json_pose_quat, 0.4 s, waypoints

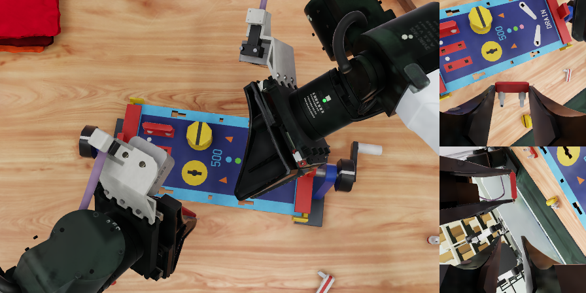R 236 -30 231, -33 78 -53, 22 -48 -85, 24. L 208 56 189, 60 -54 -59, -49 -83 26, 41. Camera 148 -1 755, 24 0 -97, 0 -100 0
{"right": {"position": [0.236, -0.030, 0.231], "rotation": [0.476, -0.856, -0.178, 0.093], "gripper": 0.024}, "left": {"position": [0.208, 0.056, 0.189], "rotation": [0.229, 0.873, -0.179, 0.393], "gripper": 0.041}}

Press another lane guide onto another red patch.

{"right": {"rotation": [0.476, -0.856, -0.177, 0.093]}, "left": {"position": [0.209, 0.023, 0.215], "rotation": [0.269, 0.839, -0.224, 0.417], "gripper": 0.000}}
